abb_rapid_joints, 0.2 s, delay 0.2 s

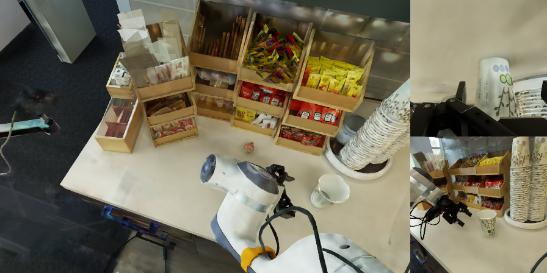R joints 82 -41 -84 -151 -105 100 134, 463 -169 72, 29 -72 -64, 93 37 0, 88. Camera 133 -9 841, 48 18 -86, 34 -94 -1
MoveAbsJ [81.7,-40.9,-83.9,-150.7,-104.6,99.9,133.8], vmax, fine, tool0;
g_MoveTo 88.0;

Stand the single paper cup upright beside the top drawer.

MoveAbsJ [80.5,-43.1,-89.7,-146.0,-109.9,103.6,128.7], vmax, fine, tool0;
